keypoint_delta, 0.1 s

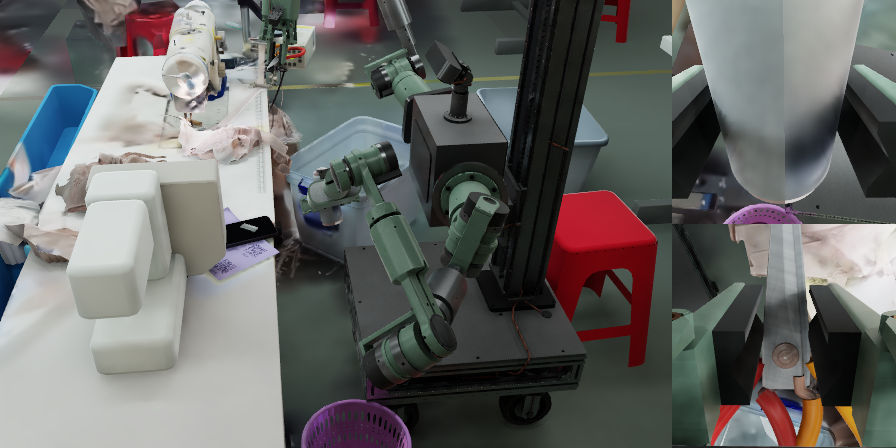R -156 674 1766, -12 97 -19, -95 -6 30, 19. L -16 799 1245, -7 65 76, 97 -14 21, 44. Camera 892, 0 56 83, 100 0 0

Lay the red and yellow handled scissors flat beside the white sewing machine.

R500500500482499505518501494 L500500500457506491543494509
